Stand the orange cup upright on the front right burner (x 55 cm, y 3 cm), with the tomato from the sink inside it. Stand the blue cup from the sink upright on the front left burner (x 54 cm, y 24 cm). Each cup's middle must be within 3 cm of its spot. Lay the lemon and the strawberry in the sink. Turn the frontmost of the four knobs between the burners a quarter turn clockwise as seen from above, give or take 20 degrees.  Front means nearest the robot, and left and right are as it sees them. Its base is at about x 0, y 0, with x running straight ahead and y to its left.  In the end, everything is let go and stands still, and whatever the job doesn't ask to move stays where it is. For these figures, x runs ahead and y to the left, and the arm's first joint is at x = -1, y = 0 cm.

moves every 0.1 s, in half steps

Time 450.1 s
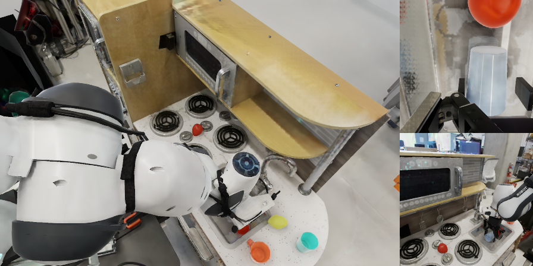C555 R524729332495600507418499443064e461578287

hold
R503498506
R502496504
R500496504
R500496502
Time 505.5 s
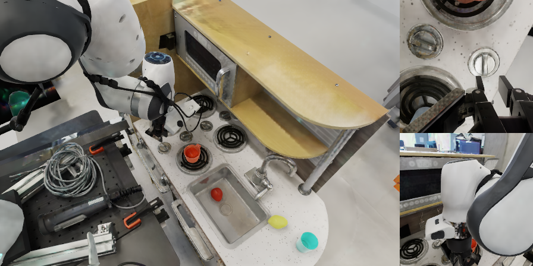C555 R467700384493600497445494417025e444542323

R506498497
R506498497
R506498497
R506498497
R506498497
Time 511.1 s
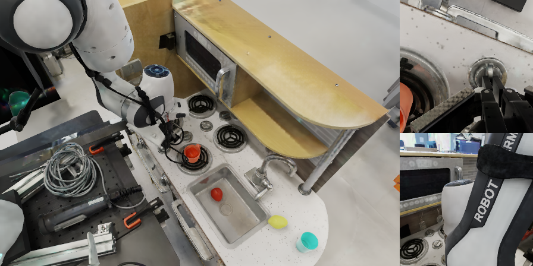C555 R467711383494600496417497556009e436548340

R500492496500508500517
R500490496500504500517
R500490496500504500517
R495492494498502502508
R489496495
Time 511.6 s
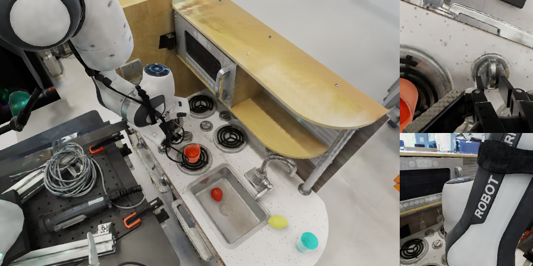C555 R469709383496600497418498558026e435547340

R487500495
R487502493
R489502495
R492500497
R496498496
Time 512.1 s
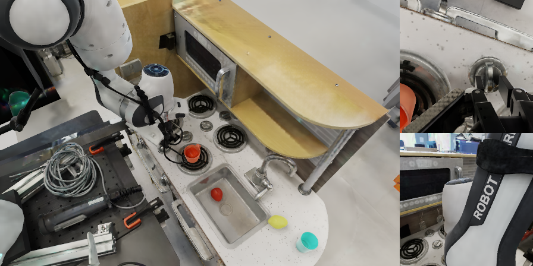C555 R467710383495600497419498559026e435547340

hold
hold
hold
hold
hold
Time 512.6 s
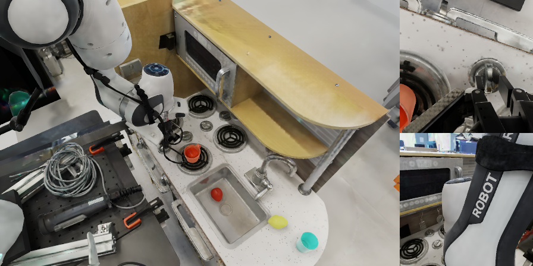C555 R467709383494600496419498558026e435546340

hold
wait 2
R493478491
R486456481
R497414474
R513378470
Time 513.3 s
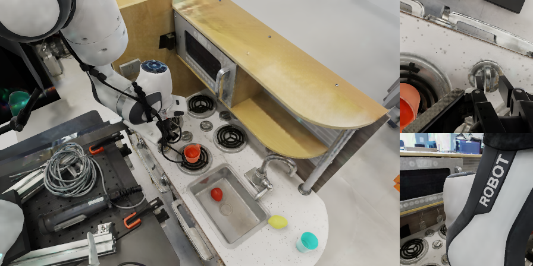C555 R467702380494600495419498558026e434540337

R551380448504512498536
R579396427508524495536
R603442407510532495533
R618484395510534495523
R628512396509536493514
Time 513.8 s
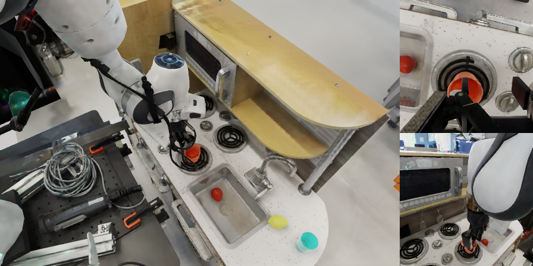C555 R483689365497600499429499570059e435530325

R637526405509536491505
R644530417511538487500
R651536424512538485500
R653540424510538485500
R657542421510536485500
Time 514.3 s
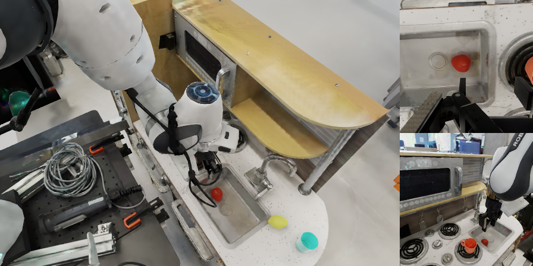C555 R507690345502600502448499586062e443534315

R659542421508536483500
R661542421508536483500
R663544423508538483500
R663544423508538483500
R661544425506538483500
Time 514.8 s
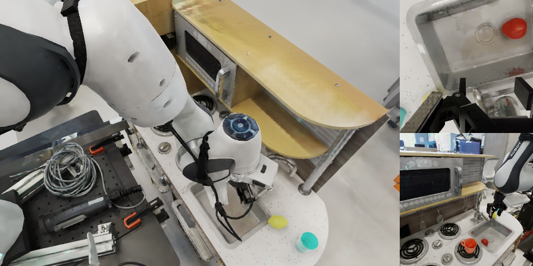C555 R536693325512599504471500596062e452545307

R657544425504540483500
R642542437503536488500
R625540449503532490500
R601536463503526492500
R582534473501522494500
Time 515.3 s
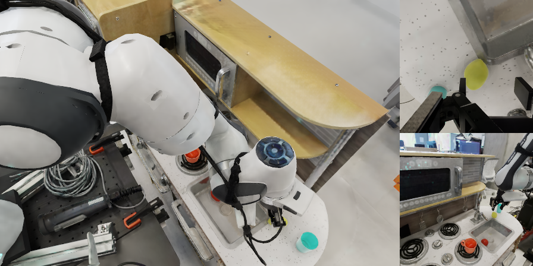C555 R555694315519598502487500599062e456554304

R553528484502516496500
R533522492502510496500
R520520498502508498500
R512520499502506498500
R512520499502506500500
